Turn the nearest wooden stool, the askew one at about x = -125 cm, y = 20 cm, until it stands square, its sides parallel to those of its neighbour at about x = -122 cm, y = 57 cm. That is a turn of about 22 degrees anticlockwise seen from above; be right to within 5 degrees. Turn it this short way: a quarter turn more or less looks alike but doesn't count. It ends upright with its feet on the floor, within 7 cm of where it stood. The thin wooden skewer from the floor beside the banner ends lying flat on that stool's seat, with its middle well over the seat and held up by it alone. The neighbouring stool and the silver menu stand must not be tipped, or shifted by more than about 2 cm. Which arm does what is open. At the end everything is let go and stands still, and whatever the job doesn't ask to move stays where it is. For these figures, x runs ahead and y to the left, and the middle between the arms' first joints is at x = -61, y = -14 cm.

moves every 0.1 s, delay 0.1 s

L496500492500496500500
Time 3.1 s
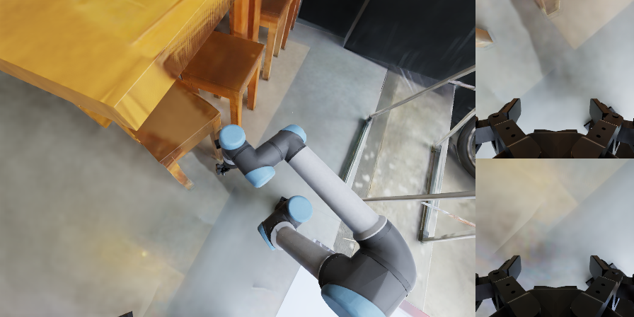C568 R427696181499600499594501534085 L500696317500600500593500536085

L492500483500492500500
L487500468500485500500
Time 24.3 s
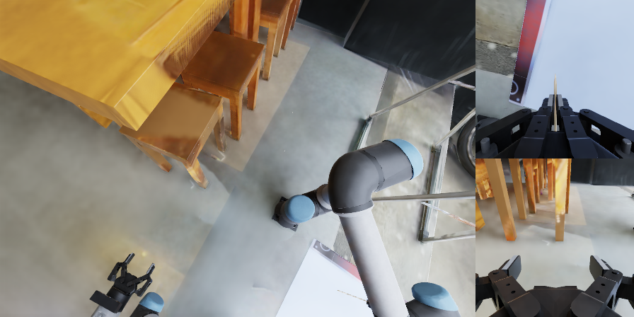C568 R412710231535535587593500462085 L623715189485598514471509405004

L439467469496502494497
L438468472496502495497
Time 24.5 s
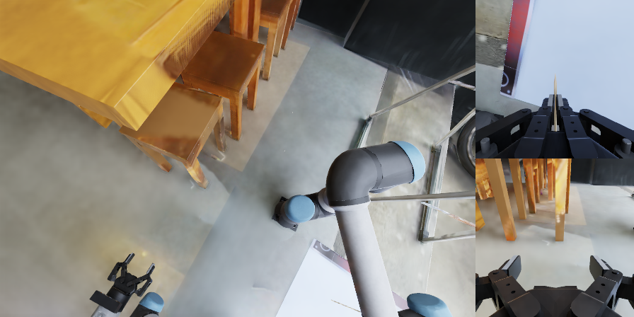C568 R412710231535535587593500462085 L612709183488599512470508405004

L435468478496501495497
L434469481496501496497
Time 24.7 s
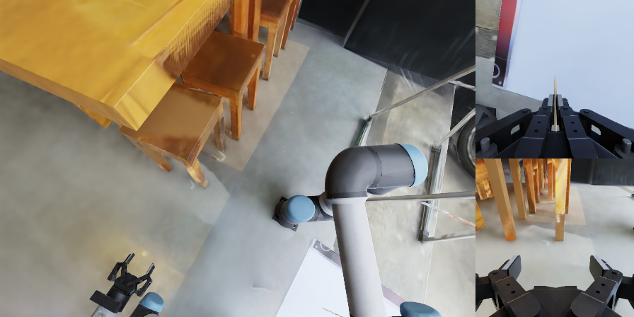C568 R412710231535535587593500462085 L600704178492599510469507405004

L432469486495501497497
L432470489494502498497
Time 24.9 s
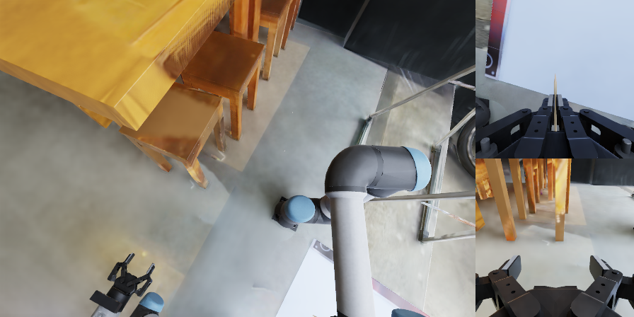C568 R412710231535535587593500462085 L588698175494600507469505405004

L431470495494501498497
L430471498495501499497
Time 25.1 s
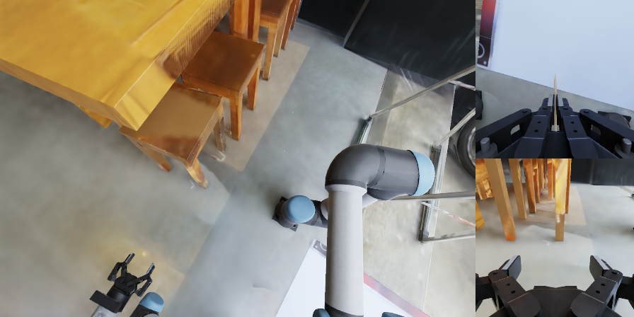C568 R412710231535535587593500462085 L575693174495600503468502405004

L430471504495501499497
L430472507495501500497
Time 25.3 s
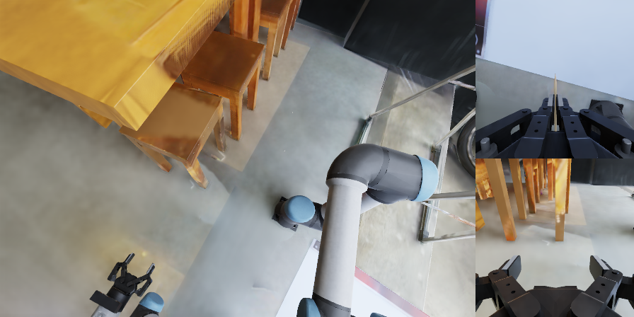C568 R412710231535535587593500462085 L563688174495600501467499406004

L430473513495501501497
L431473516495501502497
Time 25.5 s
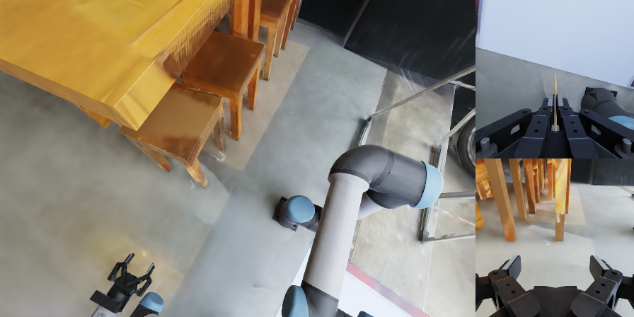C568 R412710231535535587593500462085 L550683176495600497467496406004

L432474521495501502497
L433474524495501502497
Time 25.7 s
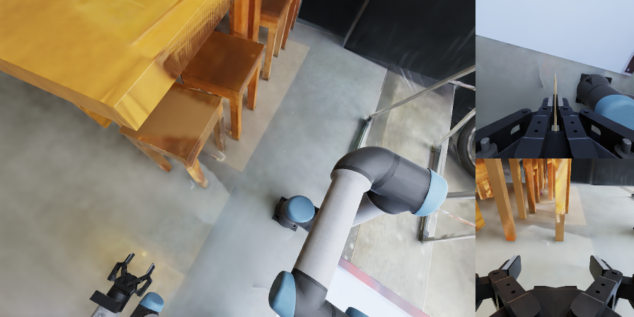C568 R412710231535535587593500462085 L537678180494600494466493406004

L434475530496501503497
L436475533496501504497
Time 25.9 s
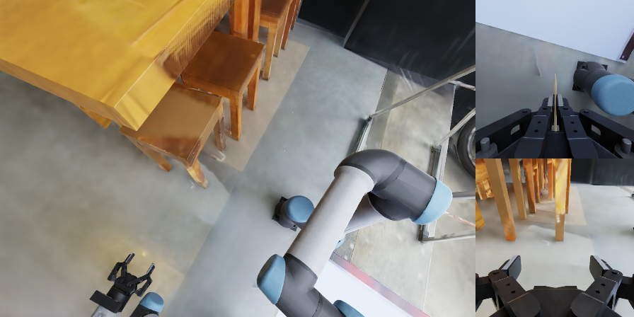C568 R412710231535535587593500462085 L525674185492599492465490407004

L439477538497501505497
L440477540497501505497
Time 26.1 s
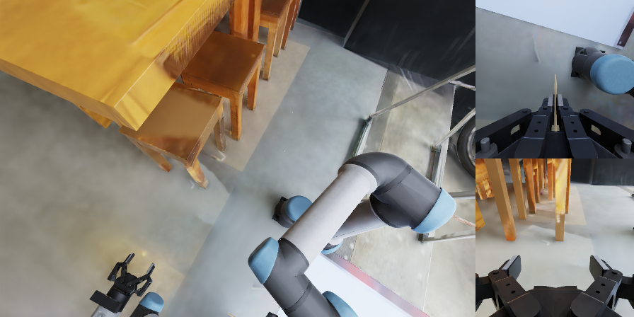C568 R412710231535535587593500462085 L514670191489599490465487407004

L443478545498501505497
L444478547499501505497
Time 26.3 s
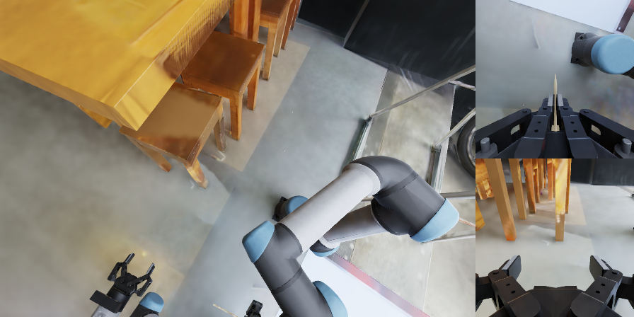C568 R412710231535535587593500462085 L503666199486598488465484408004

L448479552500501506497
L450480554500501506497
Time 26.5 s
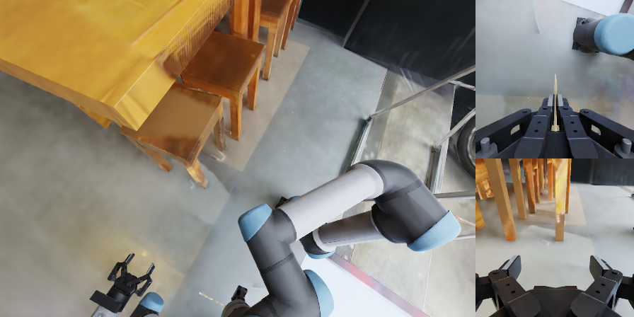C568 R412710231535535587593500462085 L493662208483598489465483408004

L454481558500501506497
L457481559501501506497
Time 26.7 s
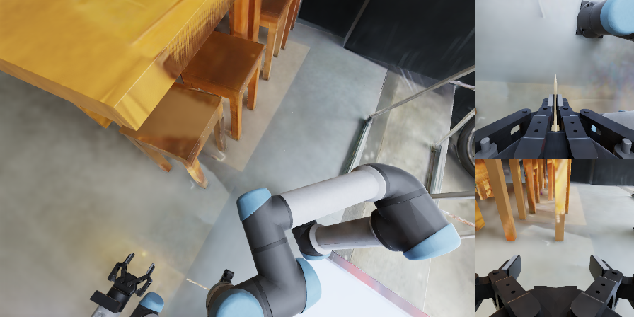C568 R412710231535535587593500462085 L485659219479597489465482408004

L461482563502501506497
L463483564502501506497
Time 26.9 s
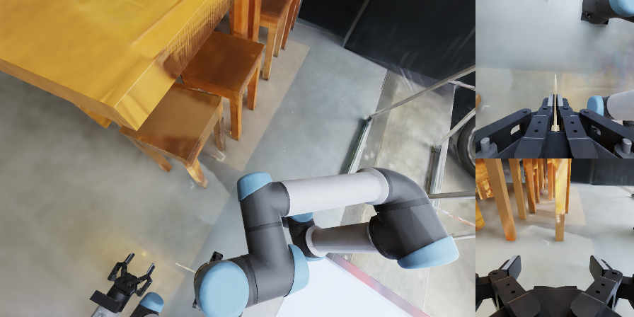C568 R412710231535535587593500462085 L478656230476596490465482408004

L467483567503501506497
L471483568503501506497
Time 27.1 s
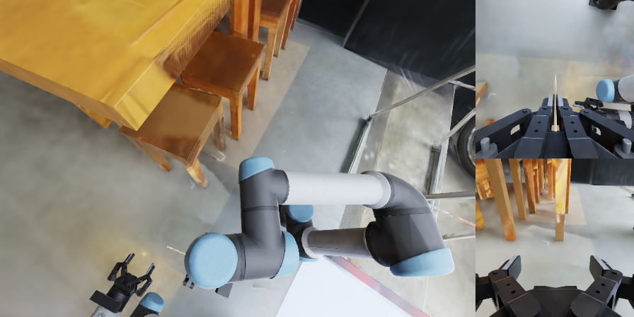C568 R412710231535535587593500462085 L471653242472596492465482408004

L476484571504501505497
L478486572504502505497
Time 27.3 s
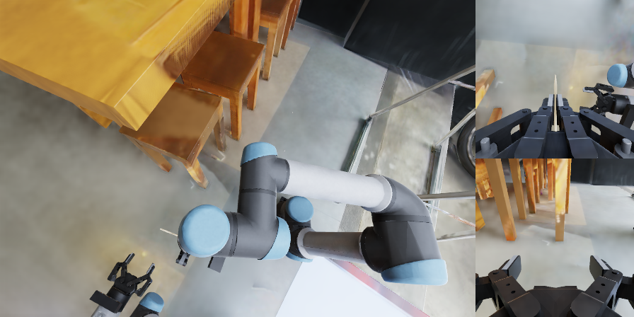C568 R412710231535535587593500462085 L467650254469595494465483408004

L483486574505502505497
L486487574506502505497
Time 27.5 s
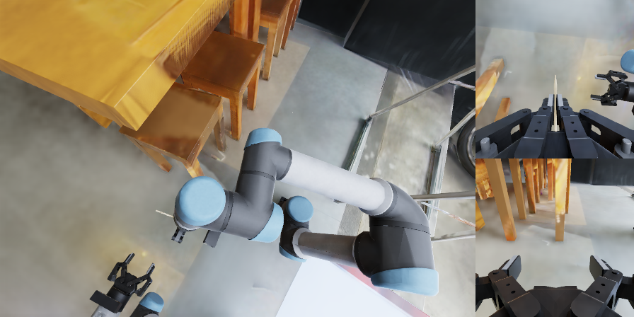C568 R412710231535535587593500462085 L463648268466594497464485408004

L491488575506501504497
L494489575507501503497
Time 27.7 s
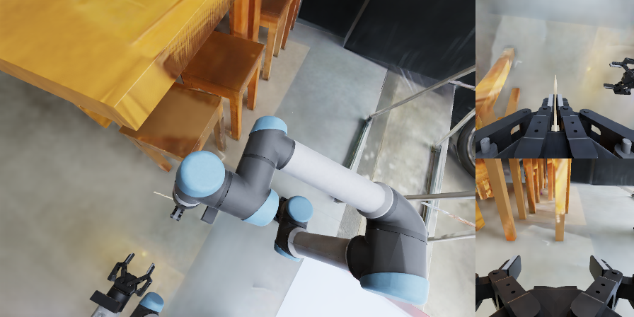C568 R412710231535535587593500462085 L461646281464593502464487408004

L499490576507501502497
L502491576507502502497
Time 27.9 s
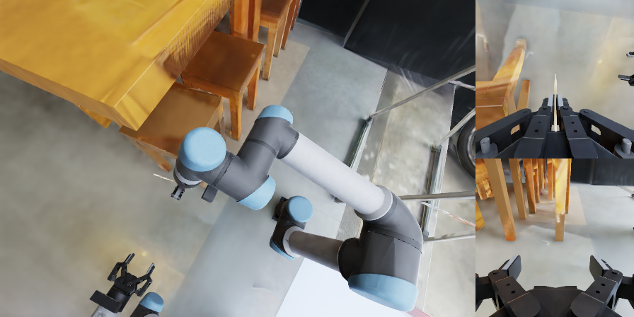C568 R412710231535535587593500462085 L461644295462593506463491407004

L506492576506502502497
L509493576507502502497
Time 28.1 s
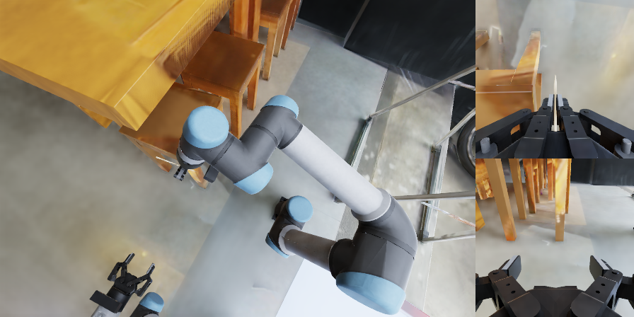C568 R412710231535535587593500462085 L462642309461592510462494408004

L504499573506501501497
L499505570505501500497
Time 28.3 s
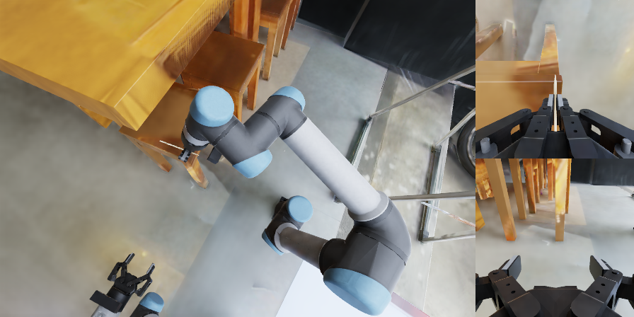C568 R412710231535535587593500462085 L464641322461591515461498408004

L489513559
L486516551
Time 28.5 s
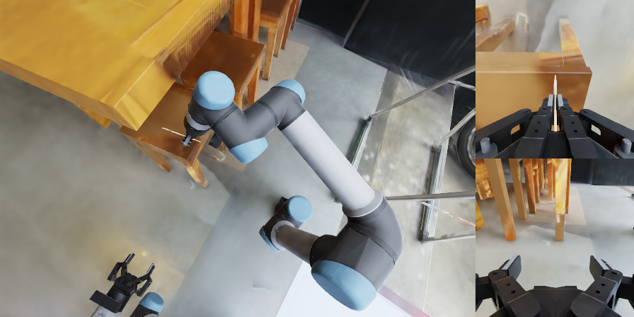C568 R412710231535535587593500462085 L463643334461591517461500408004

L484518539
L487516533
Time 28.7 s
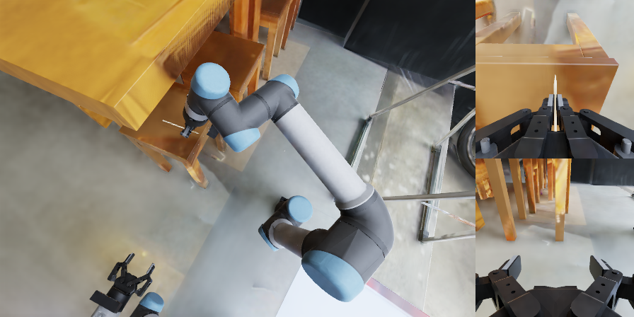C568 R412710231535535587593500462085 L460647341461591517461500408004

L491515520
L495516512
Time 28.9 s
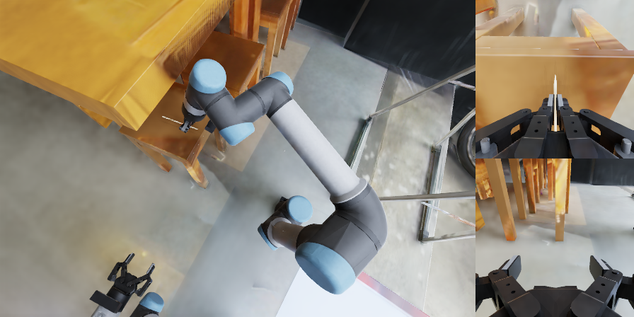C568 R412710231535535587593500462085 L458649346461591517461500408004

L498511505
L499506503
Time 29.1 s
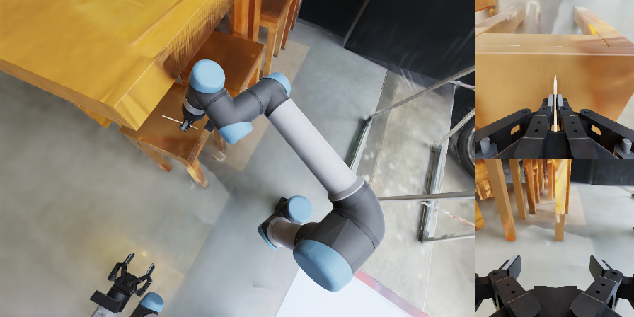C568 R412710231535535587593500462085 L458651346461591517461500408004

L499502501
L499502501
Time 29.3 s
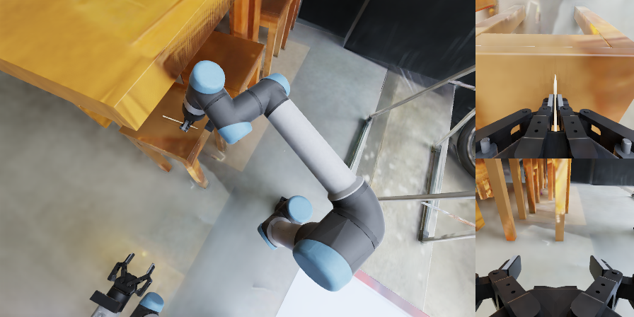C568 R412710231535535587593500462085 L458651347461591517461500408004

L499502501
L499502501
hold
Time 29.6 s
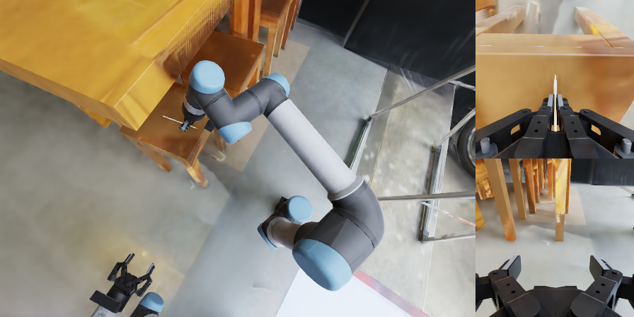C568 R412710231535535587593500462085 L457652347461591517461500408004

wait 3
L500502500
L500503500
L500502500500500500522
L500500500500500500522
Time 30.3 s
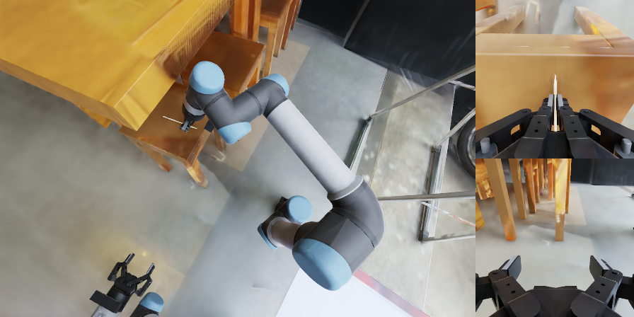C568 R412710231535535587593500462085 L457653347461591516461500408004

L501499499500500500522
L501499499500500500511
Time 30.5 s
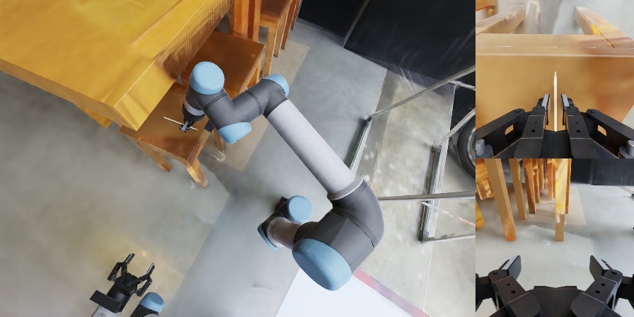C568 R412710231535535587593500462085 L457653347461591516461500408025

L504491498
L508483496
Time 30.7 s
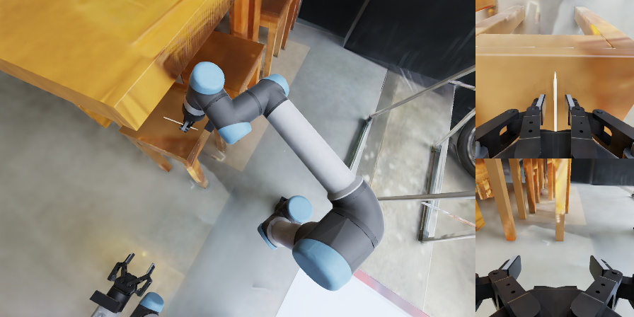C568 R412710231535535587593500462085 L458652347461591516461500408026

L521474491
L531471486
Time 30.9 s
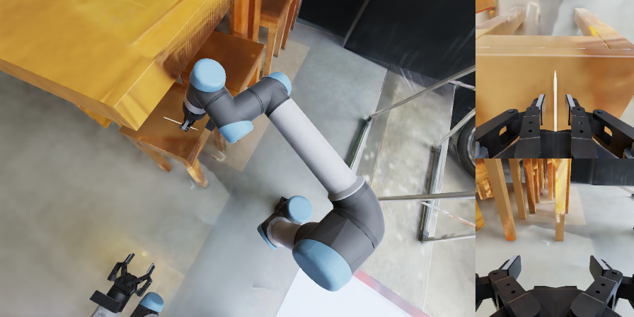C568 R412710231535535587593500462085 L460648346461591516461500408026

L545472481
L551476478
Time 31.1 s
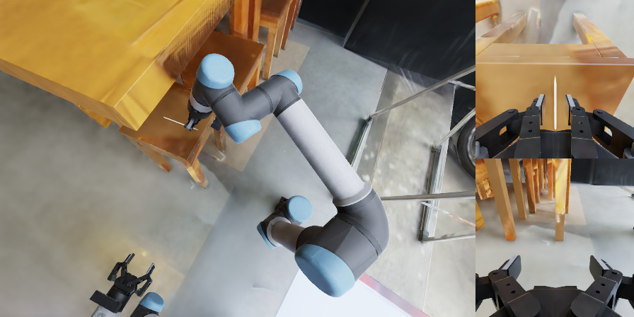C568 R412710231535535587593500462085 L467643343461591516461499408026

L550481478
L544484480
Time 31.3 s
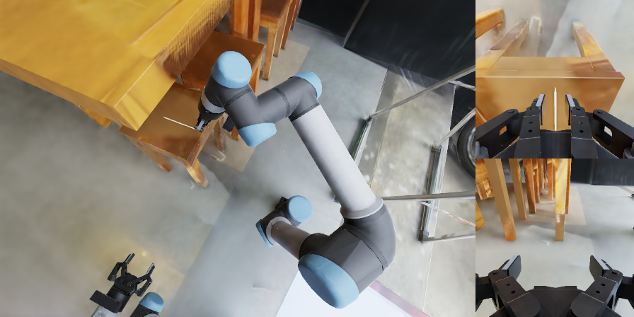C568 R412710231535535587593500462085 L477640339461591516461500408026

L534488485
L528490488
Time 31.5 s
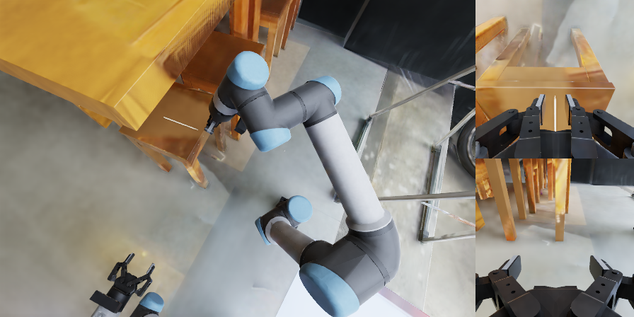C568 R412710231535535587593500462085 L484637336461591516461500408026

L515495493
L506497496
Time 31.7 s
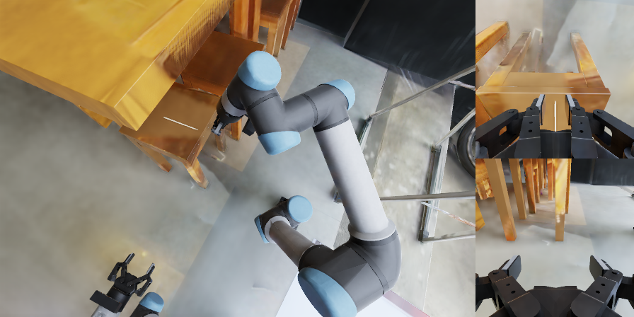C568 R412710231535535587593500462085 L487636334461591516461500408026

hold
hold
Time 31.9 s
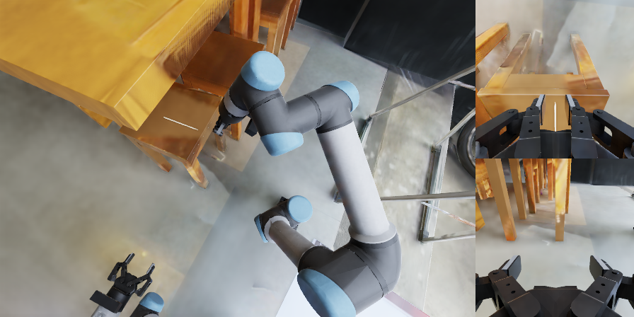C568 R412710231535535587593500462085 L487636334461591516461500408026

hold
hold
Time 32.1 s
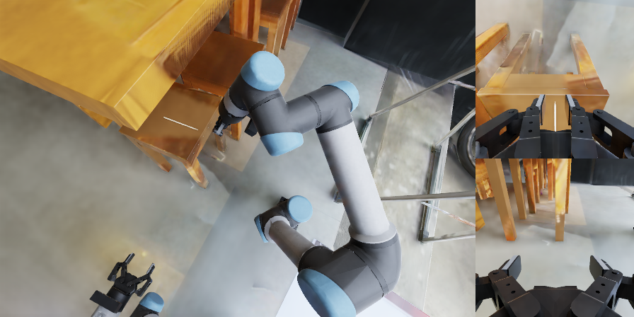C568 R412710231535535587593500462085 L487636334461591516461500408026

hold
hold
